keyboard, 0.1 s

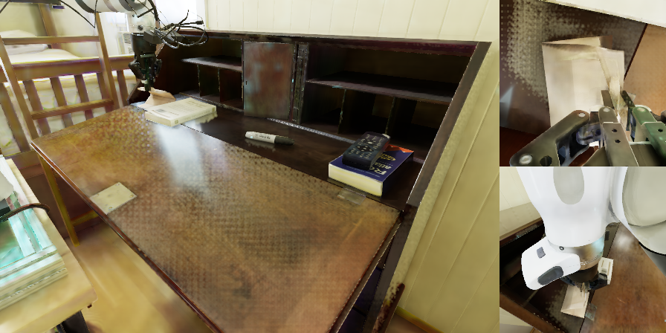R -348 209 964, -3 100 0, -43 -1 -90, 9. Camera 287, 0 48 88, 100 -1 0

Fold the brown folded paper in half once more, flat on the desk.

> a2 f6 s3 x9
